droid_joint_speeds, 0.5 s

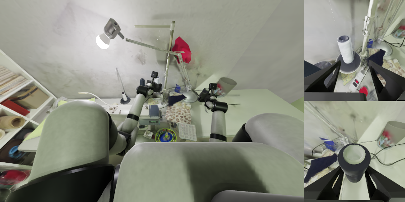R joints 13 7 21 -125 3 46 -11, 580 -357 232, 89 -16 -42, -18 -98 0, 50. L joints -5 4 -15 -110 0 45 -15, 658 22 276, 80 -44 -41, -49 -87 -1, 77. Torso joints 701. Base. Camera 64 62 695, 70 0 -72, 0 -100 0

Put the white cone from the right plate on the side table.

[-0.01, 0.01, -0.03, -0.01, 0.00, 0.00, -0.01, 0.92, -0.02, -0.05, 0.06, 0.11, -0.02, -0.10, 0.02, 0.16, 0.000, 0.000, 0.000, 0.000]
